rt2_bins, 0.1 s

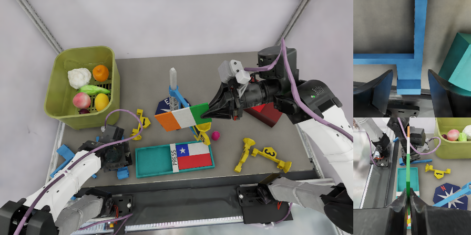R 195 -57 373, -5 96 -26, 100 4 -3, 4. L 156 255 31, 21 4 -98, 20 -98 1, 60. Camera -33 32 816, 45 -3 -89, -7 -100 -1

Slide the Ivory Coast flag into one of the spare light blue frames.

0 128 128 128 128 128 128 255 128 128 128 128 128 128 82
